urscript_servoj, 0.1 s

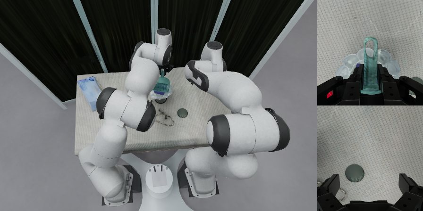R joints -2 -12 -3 -140 -1 128 -27, 456 -293 253, 1 0 -100, -38 -92 0, 85. L joints -54 30 31 -92 -16 118 -49, 595 -77 228, 0 0 -100, -26 -97 -1, 19. Camera -130 -4 1166, 46 -2 -89, -8 -100 -2
servoj([-0.0377, -0.2106, -0.0582, -2.4418, -0.0181, 2.2362, -0.4710]) # right
rq_move(1) # right
servoj([-0.9504, 0.5234, 0.5367, -1.6080, -0.2862, 2.0544, -0.8622]) # left
rq_move(199) # left

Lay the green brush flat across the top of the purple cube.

servoj([-0.0379, -0.2030, -0.0579, -2.4352, -0.0188, 2.2341, -0.4695]) # right
servoj([-0.9551, 0.5085, 0.5384, -1.6234, -0.2821, 2.0508, -0.8626]) # left
rq_move(254) # left
